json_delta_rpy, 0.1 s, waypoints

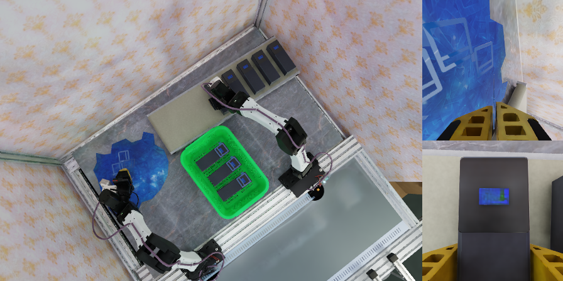R 499 -242 83, 45 -4 -89, -10 -99 -1, 55. L 522 300 71, 70 -47 -54, 44 -31 84, 1. Camera 241 35 1424, 10 -9 -99, -66 -75 0

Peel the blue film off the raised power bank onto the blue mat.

{"right": {"position": {"x": 1.1, "y": -8.6, "z": 4.2}, "rotation": {"roll": -0.9, "pitch": -1.9, "yaw": -1.9}, "grip": 0.14}, "left": {"position": {"x": 0.3, "y": 6.5, "z": -25.4}, "rotation": {"roll": 0.2, "pitch": 1.6, "yaw": 0.9}, "grip": 0.00}}
